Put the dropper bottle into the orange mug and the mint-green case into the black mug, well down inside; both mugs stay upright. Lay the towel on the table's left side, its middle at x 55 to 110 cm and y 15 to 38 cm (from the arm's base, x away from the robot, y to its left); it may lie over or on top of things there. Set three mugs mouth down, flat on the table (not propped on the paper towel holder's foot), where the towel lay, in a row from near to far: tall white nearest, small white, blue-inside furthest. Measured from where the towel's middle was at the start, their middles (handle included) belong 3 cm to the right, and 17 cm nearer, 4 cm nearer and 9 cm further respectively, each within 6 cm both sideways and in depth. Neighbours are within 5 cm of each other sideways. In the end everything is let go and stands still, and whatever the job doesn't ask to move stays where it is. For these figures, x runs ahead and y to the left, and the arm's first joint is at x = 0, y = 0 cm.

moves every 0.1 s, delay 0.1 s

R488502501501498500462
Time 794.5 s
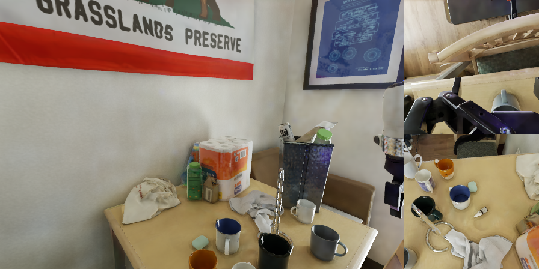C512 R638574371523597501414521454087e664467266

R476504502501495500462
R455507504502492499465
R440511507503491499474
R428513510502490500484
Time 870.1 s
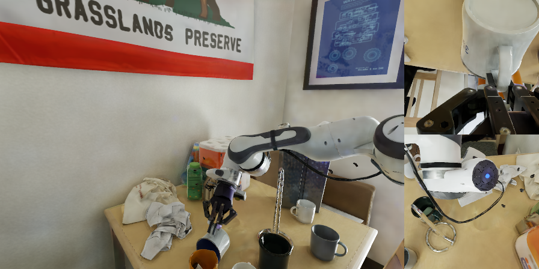C512 R508613397466575443586500450014e618528361

hold
hold
hold
hold
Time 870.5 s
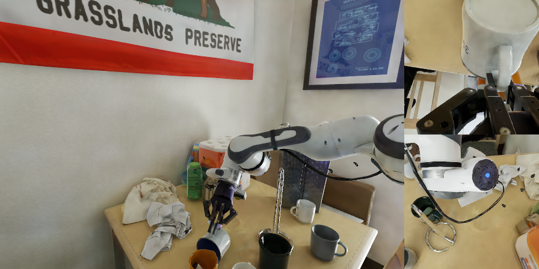C512 R508613398467575443586500450014e618527361

hold
R500488499
R500475499
R504464506505501496490
R508456513510501493490
R515460522516501490490
R521467528520501487490
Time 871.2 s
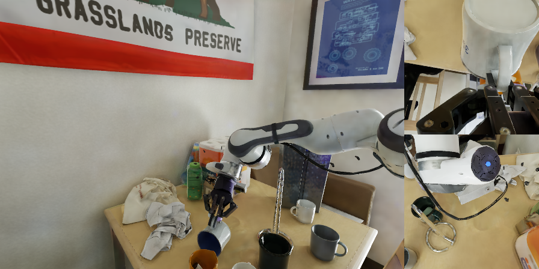C512 R509606401468579448586501449014e618523360

R524478533522501485490
R525486537523502485490
R524492541523503486490
R524496544523503487490
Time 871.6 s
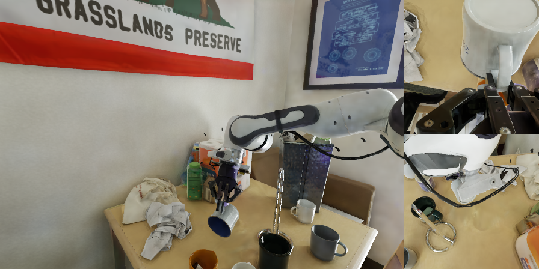C512 R517600411481592466585499448014e618513356

R524499546523502487490
R525501547523502486490
R524503548523502486490
R524504549523502487490
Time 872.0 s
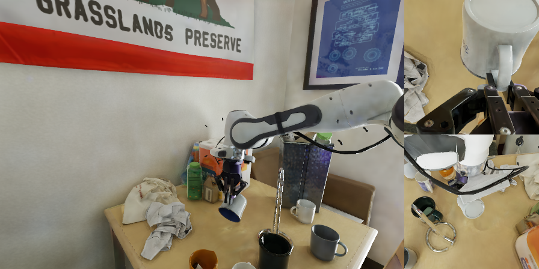C512 R527600426495599489584498446014e616509353

R523507550524502487490
R524509551524502487490
R524513551523502486490
R523515550523501486490
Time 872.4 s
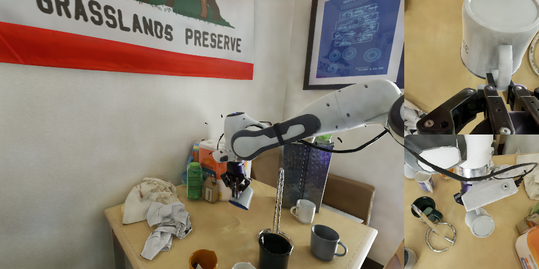C512 R537603442510599512583499444014e614509352

R520519550523501487490
R517525551523501487490
R516531550522501487490
R514534551522500487490
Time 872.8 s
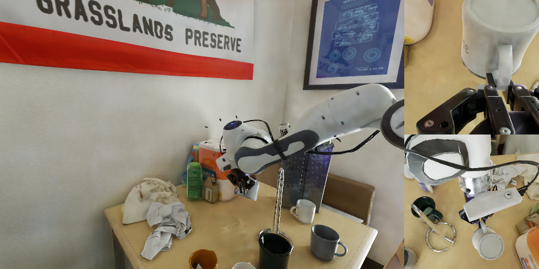C512 R549606457526591533582498443014e610512351

R511537551523500487490
R509539550523499487490
R504541544522499488490
R500542539520499490490
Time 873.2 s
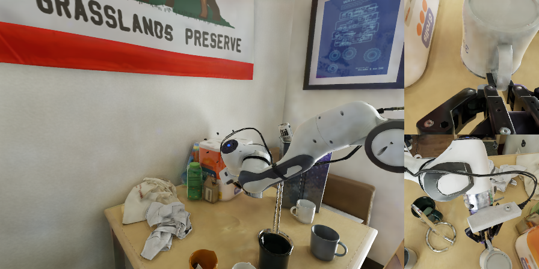C512 R558614470540577550581497441014e606522353

R494542529516499493490
R489542522513498495490
R486531514509498498490
R485521509506498499490
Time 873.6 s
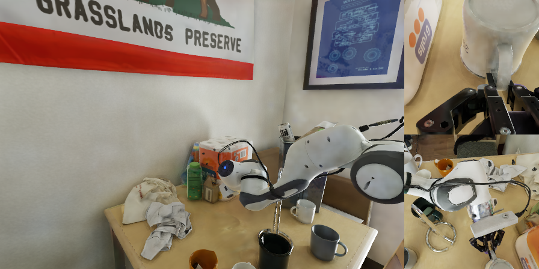C512 R562625477546566560581497441014e602535353

R486512506505499501490
R487506505504499501490
R489506504503499501490
R490508502
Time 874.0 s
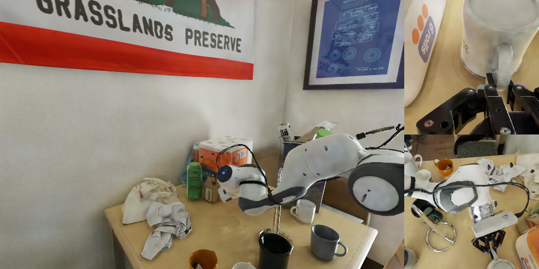C512 R560626479546564562581499441014e602541353

R491509501
R493507500
R495502501
R497498501
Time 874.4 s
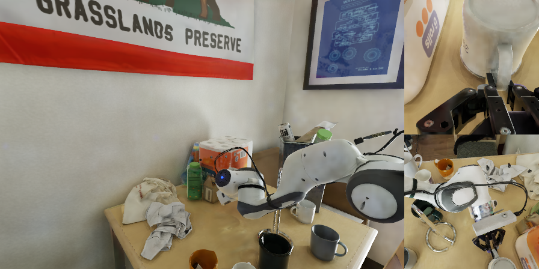C512 R559629479545563563582499442014e601544353

R499495501
R501496500
R503498499
R504500499
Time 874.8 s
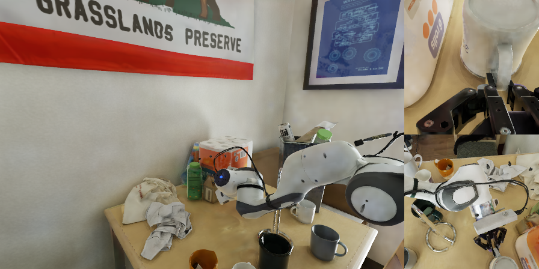C512 R557628480545562564582501442014e601546353

R503501498
R502501498
R501500498
R501500498
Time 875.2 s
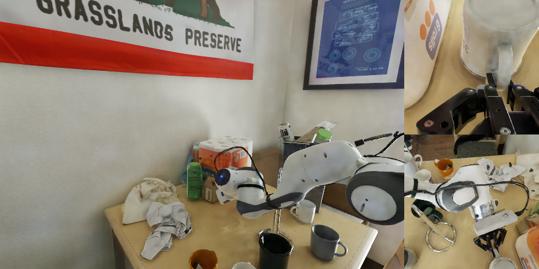C512 R558629480545563563581501442014e601546353

hold
hold
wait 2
R500498499
R500498499
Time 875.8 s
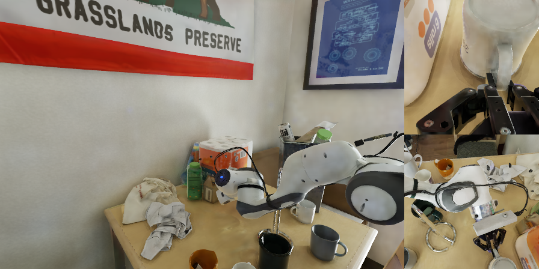C512 R558629479545563563581500442014e601546353

R500498500
R500498500
hold
hold
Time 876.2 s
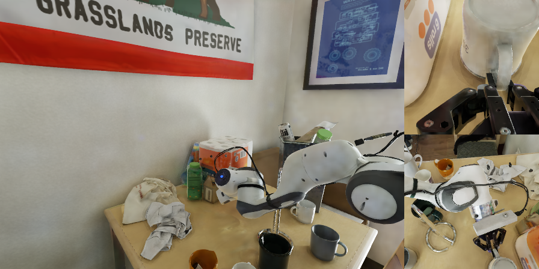C512 R558629479545563563581500442014e601545353

hold
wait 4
R499505500
R499511500
R499514500
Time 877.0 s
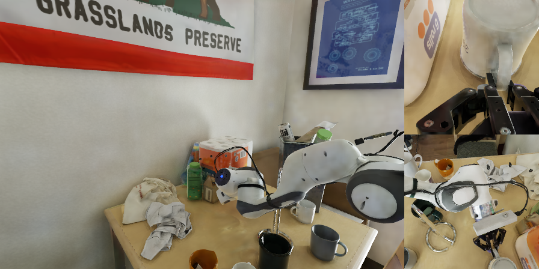C512 R558629479545563563581500442014e601545353

R499517501
R498518502
R497517503
R496513504
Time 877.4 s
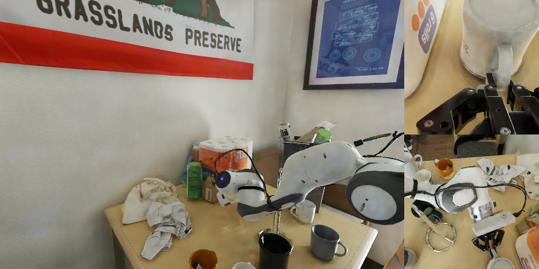C512 R559632478546563562581498442014e601546353

R495509505
R495506505
R495505505
R496505505502500501524
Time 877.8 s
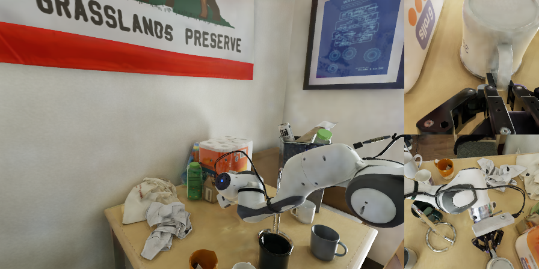C512 R559633478546563562581498442014e601547353

R496505505502500501524
R496504505502500501523
R496502505502500501515
R497499504501500501507
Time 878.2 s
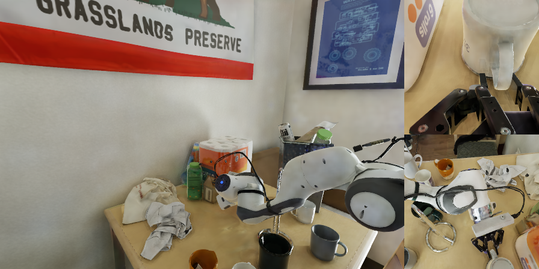C512 R559635478546563563581499442035e601550353

R498497503
R499496502
R501497501
R501499499
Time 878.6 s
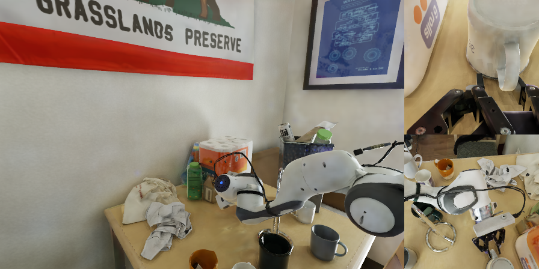C512 R558634480545563564582500442038e602552353

R502500498
R502501498
R502501498
R501501498
R501501498
R501501498
R501501498
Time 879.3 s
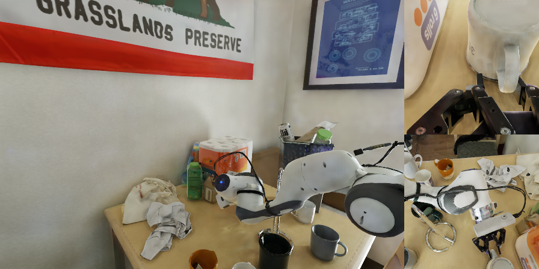C512 R558634480545563563582500442038e602552353

hold
hold
hold
hold
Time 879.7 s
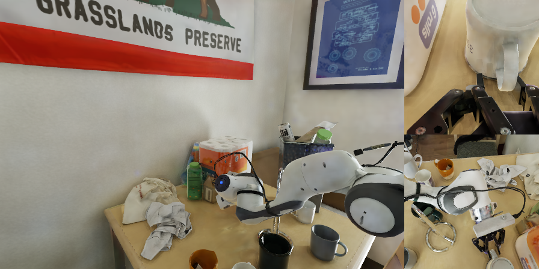C512 R558635479545563563581500442038e602552353

R499498500
R499498500
R500498500
hold
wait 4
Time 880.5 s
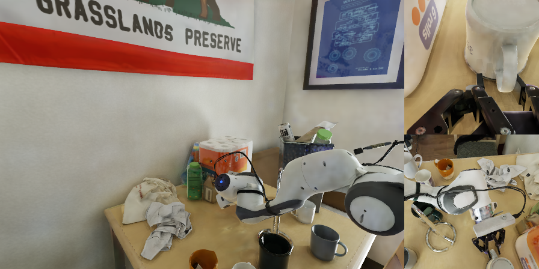C512 R558634479545563563581500442038e602551353

hold
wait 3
R495491495
R491483489
R485466480500501501500
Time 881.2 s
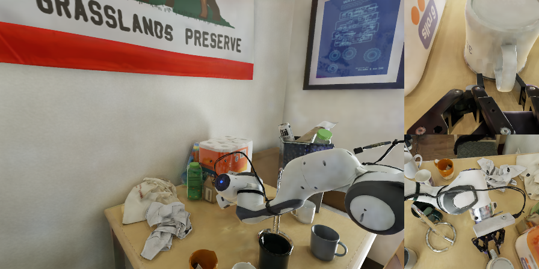C512 R558634479545563563581499442038e601549353

R481452471499503502500
R489446470496508507500
R499446469492513511500
R511454473490517515540
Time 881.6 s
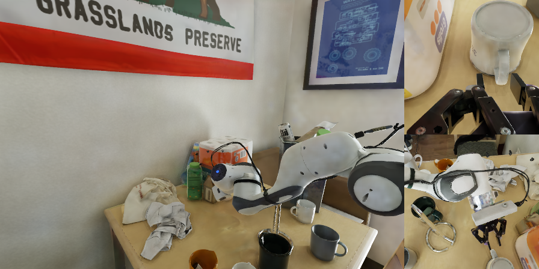C512 R553622474544566561580502440038e600537351

R518463477489518517540
R522472480490518519540
R523478482491518519537
R523482482492518520529
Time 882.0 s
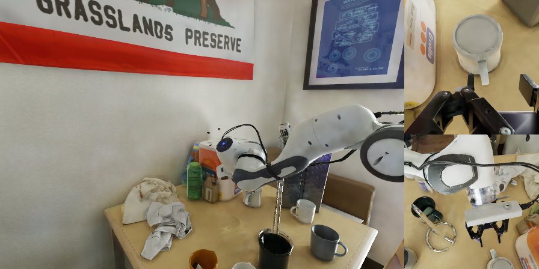C512 R557609470541578547567509426063e605522352

R521484482494518520520
R519486482496518521512
R519487483497517522500
R520488483498517522500
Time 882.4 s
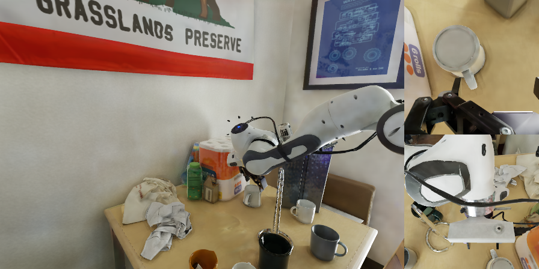C512 R564604466532588536549517415087e613511352

R522489483499518522500
R523490483500518521500
R523491482501518521500
R523492482502518521500
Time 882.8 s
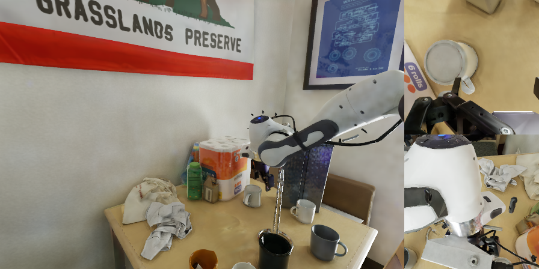C512 R572601464519593530528525407087e623500351

R524493482502518520500
R525493482503518520500
R524494483504518520500
R524495483504518520500
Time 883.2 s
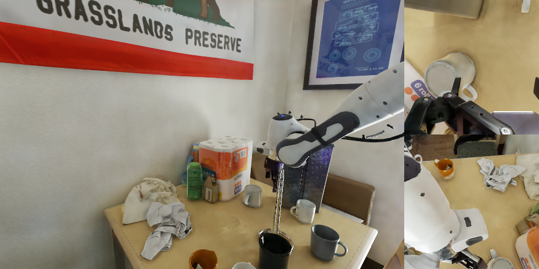C512 R581600461506595531504531405087e632491347

R524496484504518520500
R525497484505518519500
R525498486505518519500
R525499486506517519500
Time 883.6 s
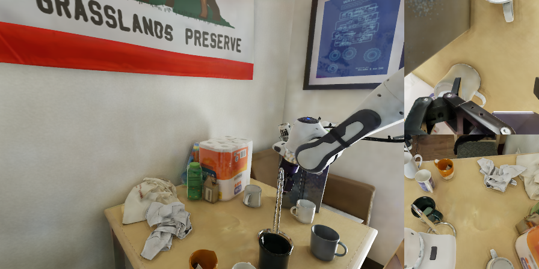C512 R592601457492593536475534409087e639485343

R525500487506517519500
R525502488506517519500
R525503489506517520500
R525505490506516520500
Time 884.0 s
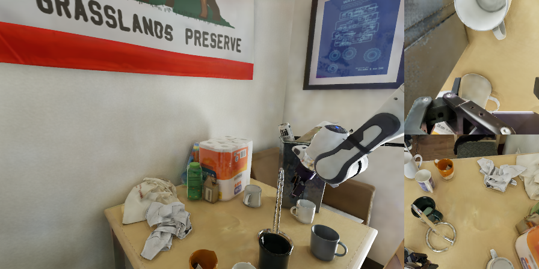C512 R601603453484589544454533417087e645482340

R526506492506516520500
R527508494506515521500
R526510497506514522500
R525514501506513524500
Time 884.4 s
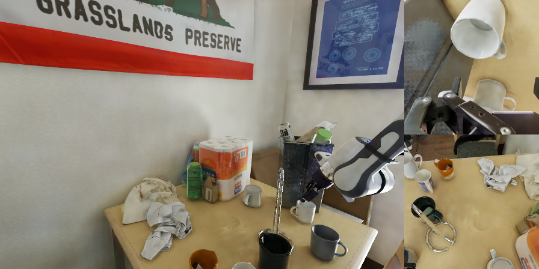C512 R613605449477582552435527429087e654482340

R524518505506511525500
R519519510506508526500
R515518514506505526500
R507516521506502524500
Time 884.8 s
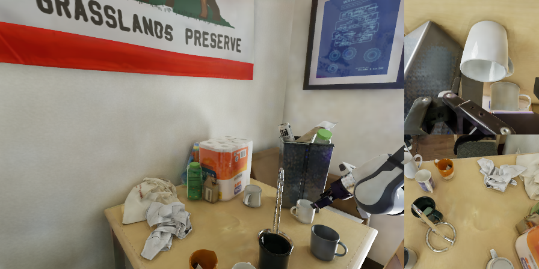C512 R625612445468575558422514439087e672489344

R500513527506500522500
R494505530506499517500
R491498530506499512500
R490493528505499508500
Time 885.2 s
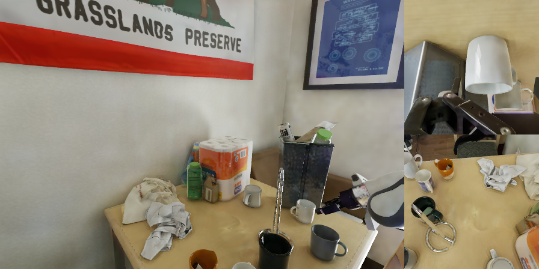C512 R628618444457568560419501441087e689501346

R490490525505499505500
R492488523505499503500
R494489521505499502500
R497492518504499502500
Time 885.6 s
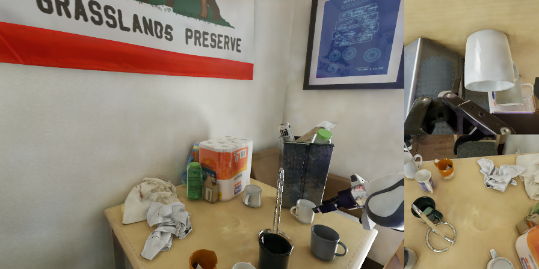C512 R626617448454565561420500441087e692505347

R499496513e507510501
R501500508
R501502503
R501502499
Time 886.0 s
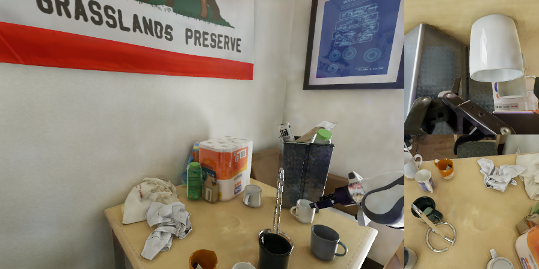C512 R626616451453562563419499441087e693508347

R500502497
R500500497
R500500497
R500500497
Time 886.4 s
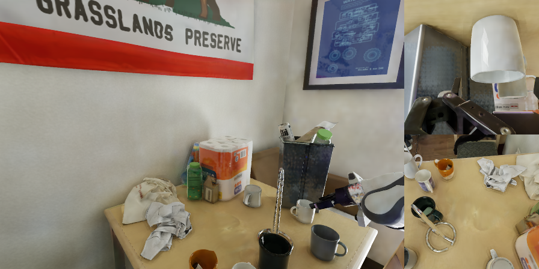C512 R626616452453562563420499440087e694509348

R501500498
R501500498
R501500498
R501499498
R501497494498503498500
R501495490496505497500
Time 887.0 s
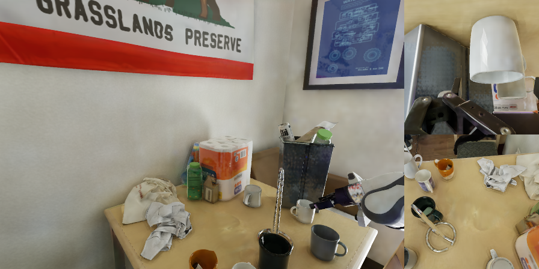C512 R625616451453562562420499440087e694508348

R498500495495507496500
R494505502495508495500
R492510510497506495500
R492512515499505496500
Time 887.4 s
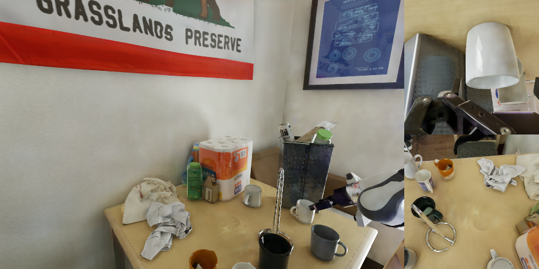C512 R624618450457567561418498444087e689505349

R495511518501504498500
R498512520502504499500
R499511519502504500500
R497513519502503501500
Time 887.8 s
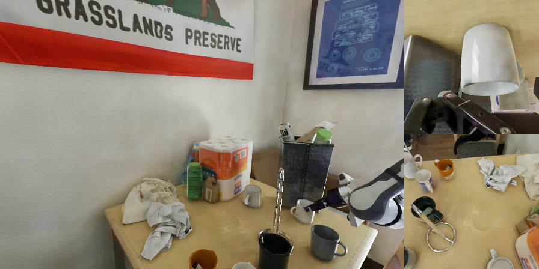C512 R621621452459569560417499444087e683505352

R496513518502503501500
R495513517502503501500
R497511514502503501500
R498508512502503500500
